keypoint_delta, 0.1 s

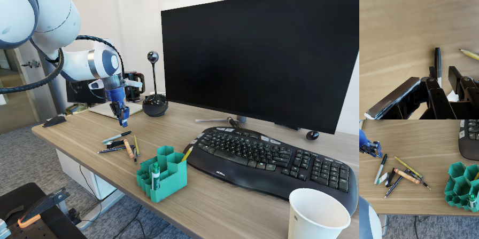R -261 331 777, 8 100 3, 67 -3 -74, 24. Camera 388, -2 38 92, 100 4 0

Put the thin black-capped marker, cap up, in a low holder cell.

R509522505491499493487501500
